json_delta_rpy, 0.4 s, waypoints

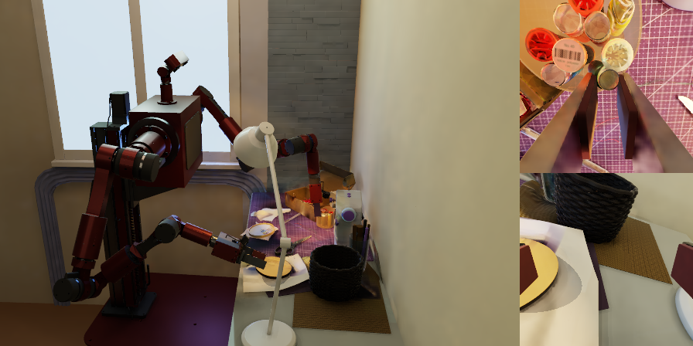R 392 -433 104, 94 -2 -35, 10 -95 30, 92. L 563 27 61, 12 0 -99, 3 -100 0, 14. Camera 526 -1711 852, -10 93 -34, 99 11 0

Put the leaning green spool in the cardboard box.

{"left": {"position": {"x": -3.5, "y": -2.1, "z": 42.6}, "grip": 0.11}}
